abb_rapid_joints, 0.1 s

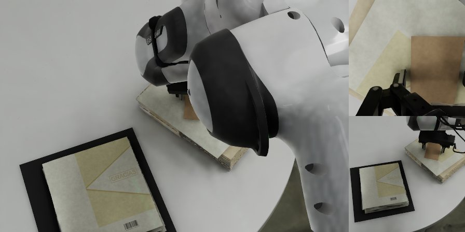R joints 9 54 -6 -94 8 149 15, 661 46 61, -1 0 -100, 26 97 0, 79. Camera 1 217 1032, 54 -9 -84, -17 -98 0
MoveAbsJ [9.4,54.2,-5.6,-94.3,8.4,149.0,14.9], vmax, fine, tool0;
g_MoveTo 78.7;

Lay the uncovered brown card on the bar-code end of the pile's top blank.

MoveAbsJ [9.4,54.3,-5.6,-94.5,8.5,149.3,15.0], vmax, fine, tool0;
g_MoveTo 47.8;
